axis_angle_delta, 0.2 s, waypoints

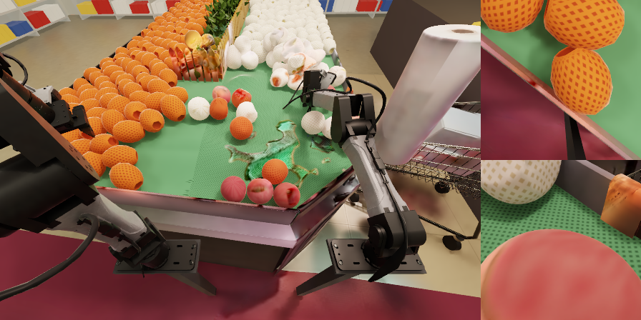R 698 -338 -14, 66 -67 -35, -71 -71 2, 93. L 211 471 193, 26 14 -96, 50 -87 1, 94. Camera -121 36 511, 63 4 -78, 1 -100 -4

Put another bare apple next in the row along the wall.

right position: 0.0 -0.1 -0.1; rotation: -0.18 0.58 -0.80 0.9; gripper: 9.4
left position: 0.0 0.0 0.0
